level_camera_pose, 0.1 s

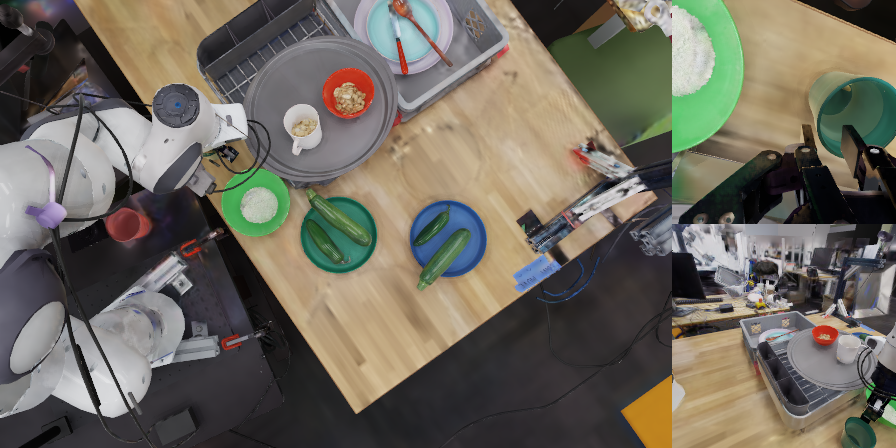R -272 1025 242, -9 99 6, -81 -10 58, 26. Camera 1140, 0 100 7, 100 0 0
R432756311491599506419490558026

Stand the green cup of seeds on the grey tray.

R431765311492599506419490558026
